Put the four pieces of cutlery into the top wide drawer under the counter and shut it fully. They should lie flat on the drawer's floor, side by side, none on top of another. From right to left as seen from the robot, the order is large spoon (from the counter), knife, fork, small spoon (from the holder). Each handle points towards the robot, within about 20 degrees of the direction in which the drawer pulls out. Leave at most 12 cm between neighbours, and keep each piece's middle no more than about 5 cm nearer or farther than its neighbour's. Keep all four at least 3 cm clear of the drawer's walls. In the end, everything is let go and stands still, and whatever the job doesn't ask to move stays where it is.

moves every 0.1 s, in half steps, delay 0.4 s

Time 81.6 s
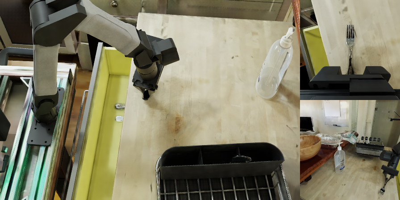C558 R500753411511594532594501466018

R478464490495498509490
R476438494496498507490
R480412498499496502490
R464416521501488494490
R448430545503482486490
R416458564504474488490
R391480564503474495490
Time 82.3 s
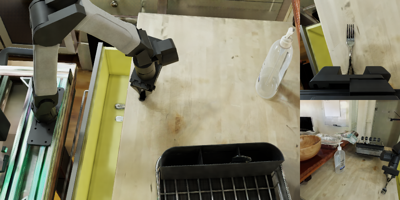C558 R497752409505595529594506466018

R399488557502476496490
R416484555504480493490
R445480547507484490490
R463480539507488490490
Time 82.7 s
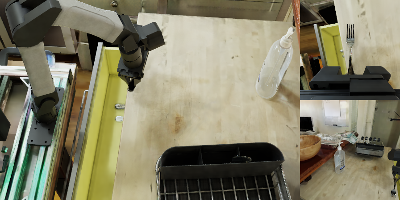C558 R486745415504596528597503477018

R489478528509496491490
R504478522509500491490
R510478519510502490490
R511478517512500491490
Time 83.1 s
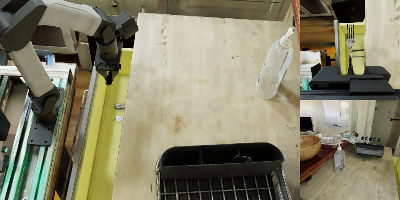C558 R469746421498597525599505491018

R511478517512500491490
R511476517511500492490
R511480517510500494490
R506486514506500497490
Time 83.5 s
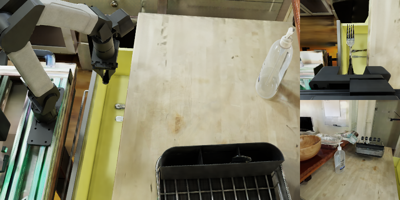C558 R467747422498597524600504491018

R505492512
R503492511
R504492509
R504494509
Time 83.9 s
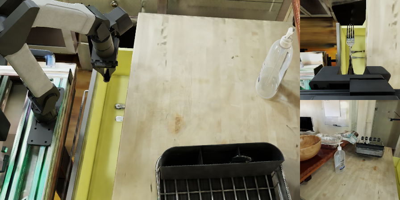C558 R468745423501596527600501491018

R502496505
hold
hold
hold
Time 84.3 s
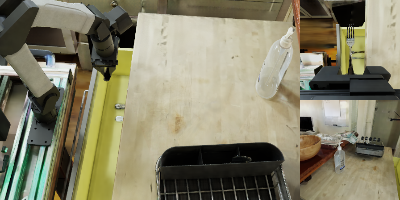C558 R468744424501596528600501491018

hold
R511524506500500496490
R520548513500500491490
R520586509496502491490
R513618498489504494490
R509626482477508492490
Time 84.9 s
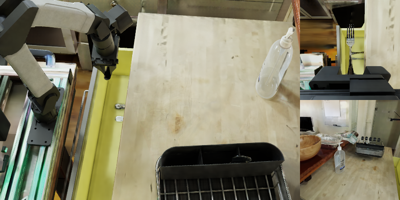C558 R469744425502596529600501491018

R515620481472510485490
R525602486464510474490
R531594485459512467490
R538584484460516460490
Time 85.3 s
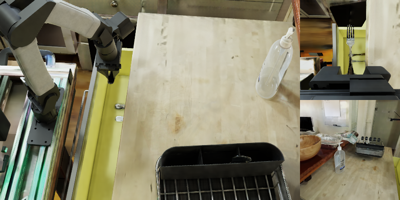C558 R471753427503596529600499492018

R549578485462522457490
R559572488469530452490
R559568488472534451490
R545562484480540453490
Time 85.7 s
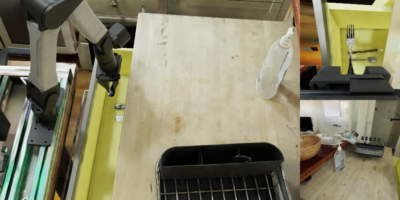C558 R470773425509599510599492492018

R532558479484544455490
R522550476490548460490
R516544475493550462490
R513536475498552465490
